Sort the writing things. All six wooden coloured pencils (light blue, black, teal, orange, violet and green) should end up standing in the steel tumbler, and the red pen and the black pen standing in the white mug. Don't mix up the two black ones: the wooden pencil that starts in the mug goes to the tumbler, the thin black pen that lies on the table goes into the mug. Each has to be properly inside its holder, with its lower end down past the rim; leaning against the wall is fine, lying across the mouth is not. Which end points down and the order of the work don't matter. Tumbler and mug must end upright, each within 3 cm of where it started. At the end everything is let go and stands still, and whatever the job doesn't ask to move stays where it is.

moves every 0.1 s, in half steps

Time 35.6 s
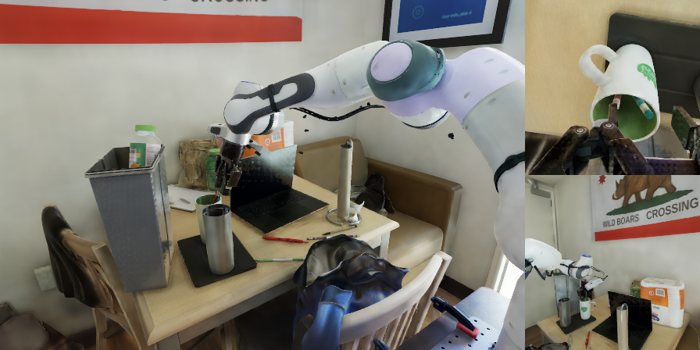C521 R463598473468595496551513415054e570514395

R476534511
R478534509
R480534508
R480534508
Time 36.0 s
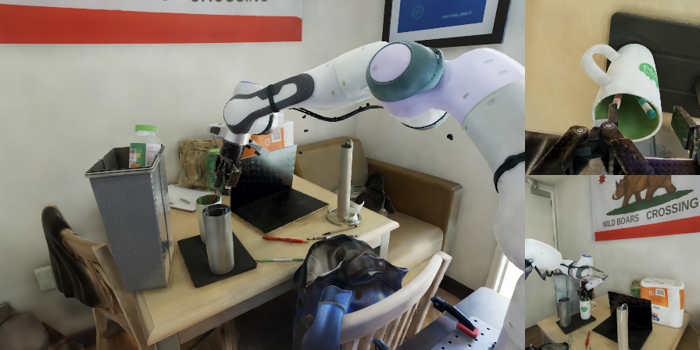C521 R462598473468595496551513415054e570514395

R481536508503500503460
R480536508503500503460
R481536506501500502460
R482538503501500502460
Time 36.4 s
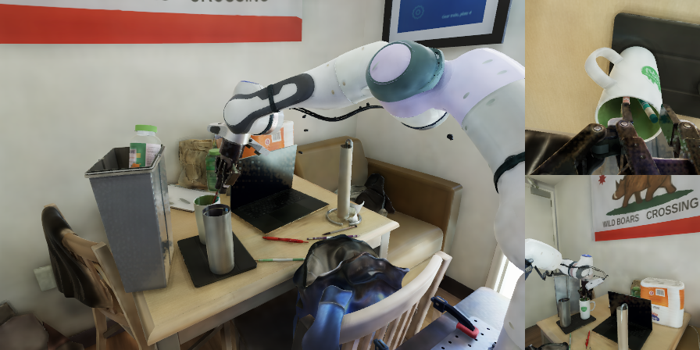C521 R462598474468595497551515415027e570514395

R484540501501500502468
R484540501501500502478
R485542500498500501488
R485542500498500501494
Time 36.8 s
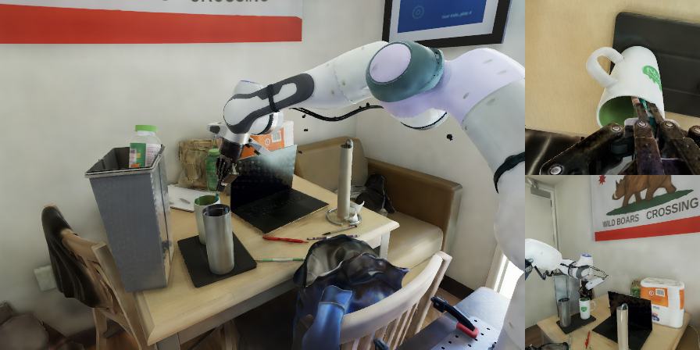C521 R462597474467594497551515415007e570514395

R490528501498500501494
R494516500498500501494
R504482501
R515448502
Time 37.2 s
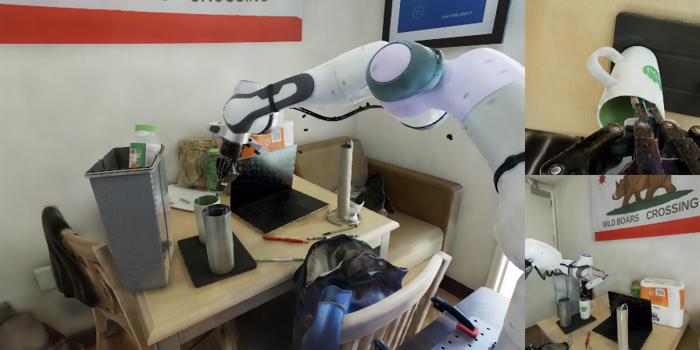C521 R462597474467595497551515415007e570514395

R527408500
R535374498498500499494
R538356488499500496494
R536352481498500494494
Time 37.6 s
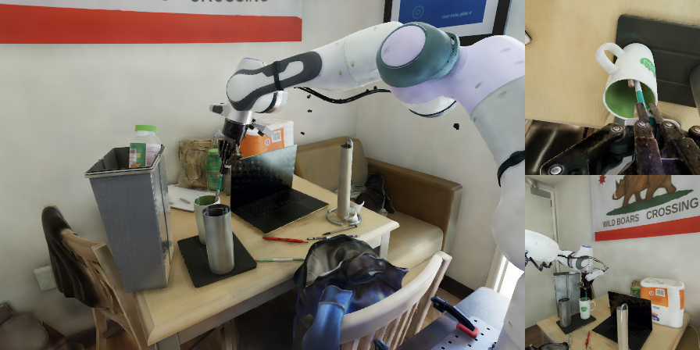C521 R466580475469595498551515415007e573507392

R529356472497500490494
R524364468498500488494
R515384473497500489494
R508406479497500490494
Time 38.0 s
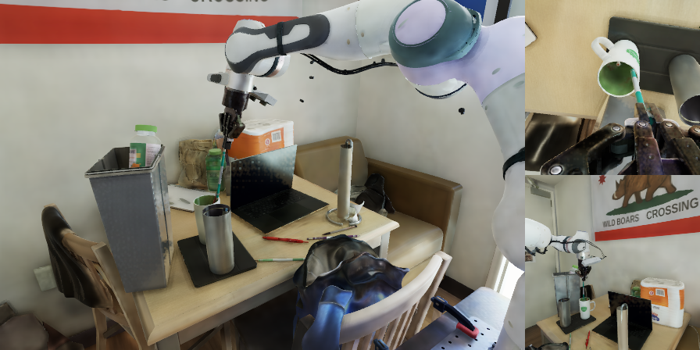C521 R470559470475597499552512415006e574499387

R501446489
R496478501
R497500509
R497510511
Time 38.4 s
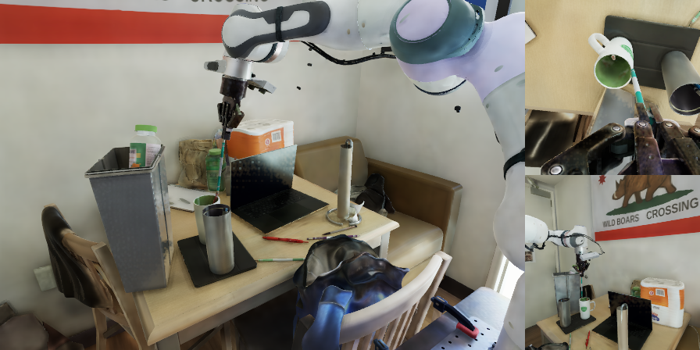C521 R471553468477597498552511416006e572497385

R498510513
R495508512
R495508512
R495506510
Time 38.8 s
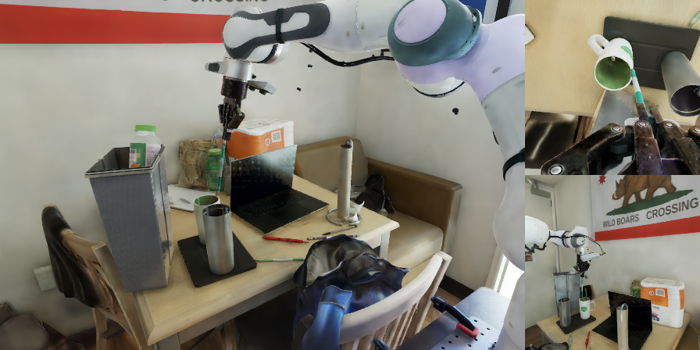C521 R471554469477597498552510415006e572499386

R493504506
R495500504
R496496499
R499496498
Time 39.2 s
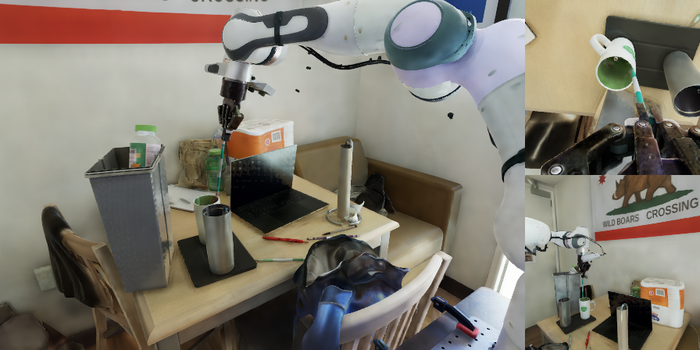C521 R470554470477597497552510415006e571500387

R501496498
hold
hold
hold
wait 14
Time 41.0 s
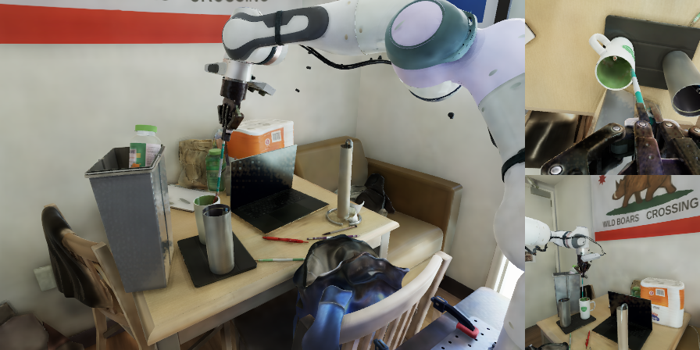C521 R470554469477597497552510415006e572500387

hold
hold
hold
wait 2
R496504480503496497494
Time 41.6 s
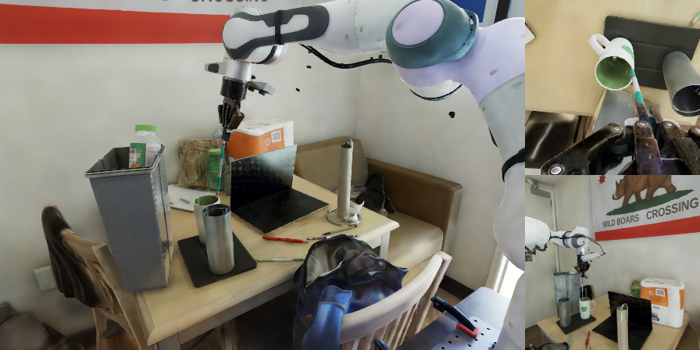C521 R471554469477597497552510415006e572499386

R492508461505494494494
R489508436506490492494
R487508422509488489494
R489504416511486488494
